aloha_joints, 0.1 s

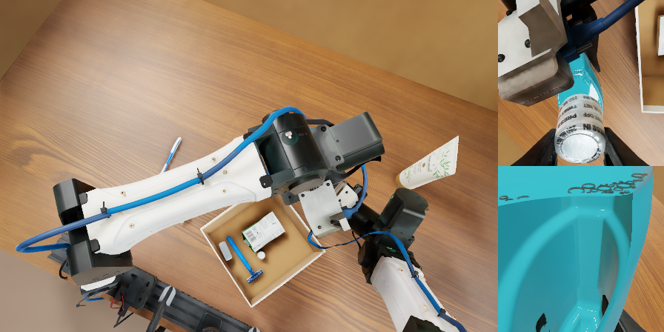R joints 4 103 40 20 -59 -55, 355 -84 96, 34 87 -35, 93 -25 27, 34. L joints -46 115 118 -75 -4 88, 329 -59 214, 25 -17 -95, -71 64 -30, 31. Camera 146 -21 778, 26 12 -96, 42 -91 0
[-0.797, 2.014, 2.061, -1.312, -0.063, 1.538, 0.31, 0.069, 1.790, 0.697, 0.354, -1.023, -0.952, 0.35]

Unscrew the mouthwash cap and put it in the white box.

[-0.791, 2.027, 2.094, -1.323, -0.056, 1.184, 0.26, 0.069, 1.788, 0.698, 0.354, -1.033, -0.955, 0.31]
